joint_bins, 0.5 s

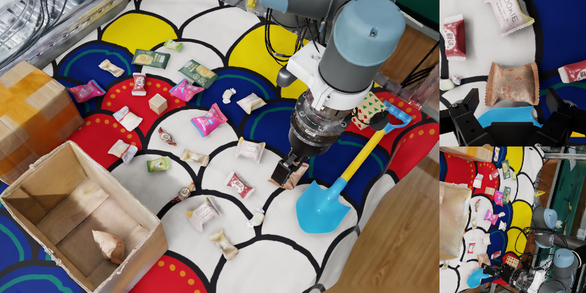R joints 20 -90 111 -111 -92 116, 404 259 58, 3 -2 -100, -100 7 -3, 87. Camera 784 327 744, -41 -28 -87, -62 79 4

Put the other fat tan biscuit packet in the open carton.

128 131 134 119 128 128 254
